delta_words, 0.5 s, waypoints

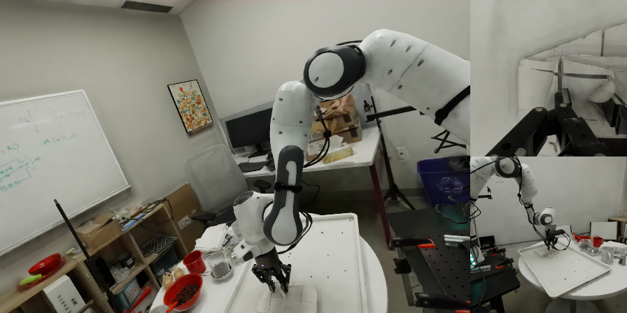R -68 602 631, 1 100 -2, 91 -1 -42, 37. Camera 653, -8 21 98, 94 34 0

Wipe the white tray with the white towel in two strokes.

R right 2 tipaway 1 cw 1 close 36
